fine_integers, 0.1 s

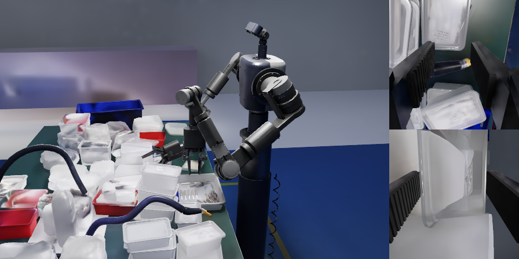R 591 82 172, 93 19 -30, 31 -2 95, 59. L 378 398 272, 1 1 -100, -100 0 -1, 34. Camera 523 1775 962, -10 -93 -34, -99 11 0
59054,8179,17249,13858,15591,12200,5873,37783,39787,27219,-22086,22145,-55,3398

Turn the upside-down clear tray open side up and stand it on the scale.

58940,8148,18184,13870,15531,12236,5118,37770,39156,28077,-22023,22220,-24,3346
